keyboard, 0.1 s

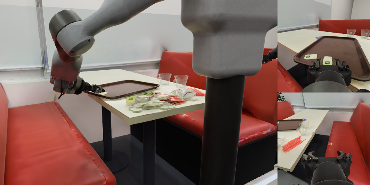R 621 152 1222, -56 57 60, 73 -2 69, 89. L -212 262 1151, 39 35 85, 91 0 -42, 51. Camera 288, 0 23 97, 100 1 0

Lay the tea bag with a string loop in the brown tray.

L> d3 r11 s8 x1
